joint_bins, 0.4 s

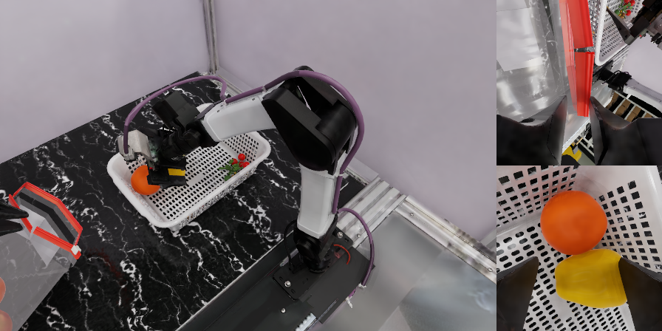R joints 14 96 57 -9 -24 -51, 401 -160 79, 50 54 -68, 86 -37 34, 87. L joints -8 114 108 -71 46 -19, 363 125 206, 5 -74 -67, 6 -67 74, 25. Camera -126 2 698, 48 -42 -77, -66 -75 0

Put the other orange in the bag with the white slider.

132 143 134 135 130 130 255 128 128 128 128 128 128 0
